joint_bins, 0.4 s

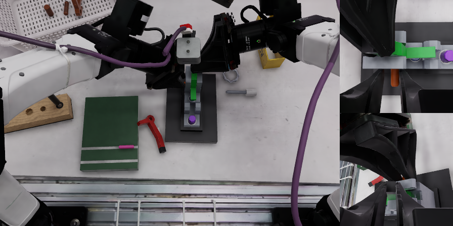R joints 18 106 67 -6 -73 -10, 318 -32 141, -11 97 -22, 84 -2 -54, 11. L joints -31 103 68 -17 45 44, 308 -4 93, -1 -82 -57, -100 2 -2, 20. Camera -3 17 690, 36 1 -93, 1 -100 -1

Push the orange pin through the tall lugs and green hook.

128 128 128 128 128 128 0 131 127 129 116 126 138 59
